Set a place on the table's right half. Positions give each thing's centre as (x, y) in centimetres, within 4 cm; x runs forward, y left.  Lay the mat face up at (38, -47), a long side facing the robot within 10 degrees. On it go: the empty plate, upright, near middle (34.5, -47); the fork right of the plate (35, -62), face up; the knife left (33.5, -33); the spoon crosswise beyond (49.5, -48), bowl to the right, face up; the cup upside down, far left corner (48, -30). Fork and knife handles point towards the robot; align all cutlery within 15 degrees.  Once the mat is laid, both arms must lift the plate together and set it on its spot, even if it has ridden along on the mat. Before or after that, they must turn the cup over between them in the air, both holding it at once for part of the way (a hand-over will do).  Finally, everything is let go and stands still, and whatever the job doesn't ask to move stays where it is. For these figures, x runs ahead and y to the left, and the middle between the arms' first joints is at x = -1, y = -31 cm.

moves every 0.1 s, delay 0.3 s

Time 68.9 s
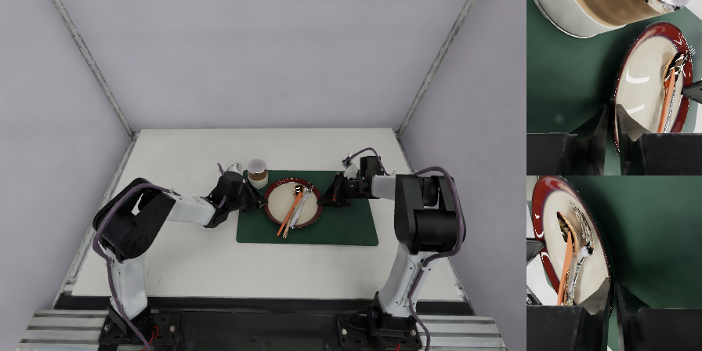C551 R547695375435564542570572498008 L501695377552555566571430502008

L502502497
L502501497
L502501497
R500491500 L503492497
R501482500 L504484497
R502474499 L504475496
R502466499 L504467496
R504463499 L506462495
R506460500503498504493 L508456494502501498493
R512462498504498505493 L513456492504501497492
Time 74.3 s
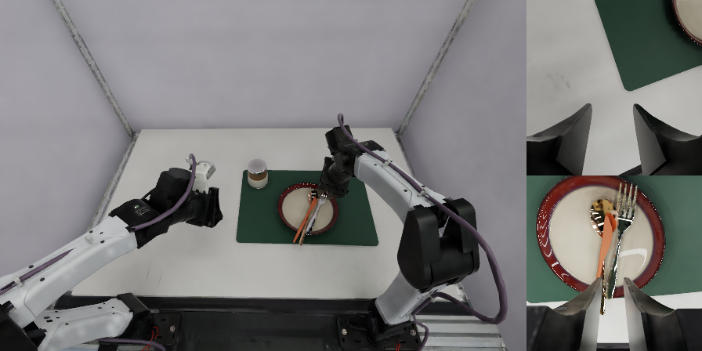C551 R547672366495592539594518471025 L466663347537568564592483465044

R505485505503510488500 L480497492501504508500
R507485505503510490500 L484498493501504507500
R508486505503509490500 L486498493501504506500
R508485505504508491500 L488497494501504506500
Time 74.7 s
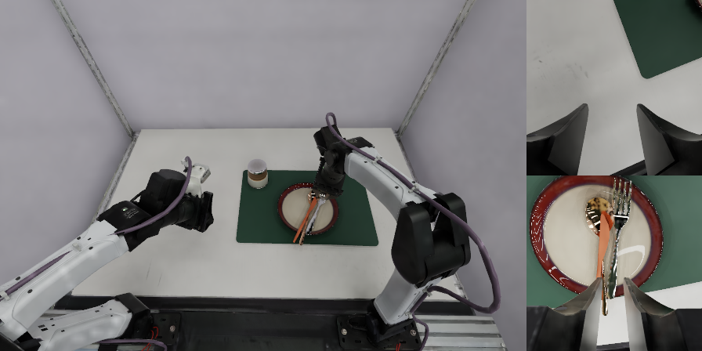C551 R546672366504593537593509466025 L459663344533570563592492461050

R506485506504507491500 L488497493501503505500
R506485506504507491500 L489498494500503505500
R507485507504507492500 L492498495500502504500
R509486506505506493500 L494499496500502503500
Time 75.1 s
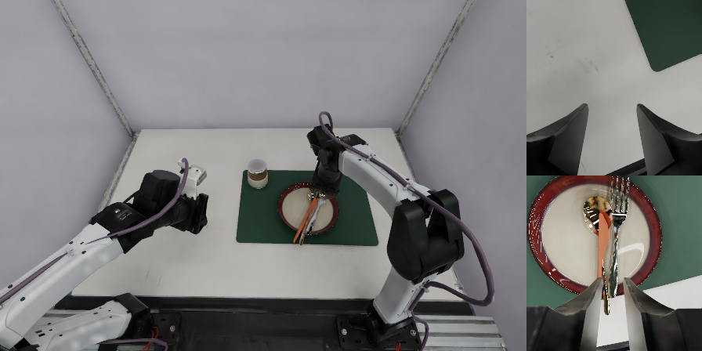C551 R545672366510593535593505462025 L456662343531571563591497459050

R510487506505506493500 L497498497
R510486506505505494500 L497497498
R510487506505505494500 L498497498
R509488506505504495500 L498497498
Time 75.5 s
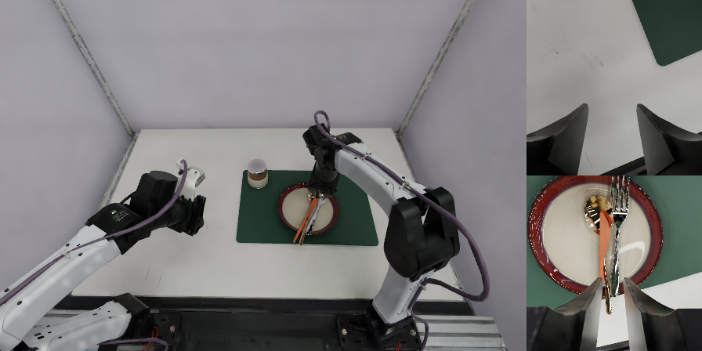C551 R544671366512593535592503461025 L454662343530572563591499457050

R507491505504503496500 L498497499
R505494502502502497500 L499497500
R503495501 L500498500
R501497500 L501498501
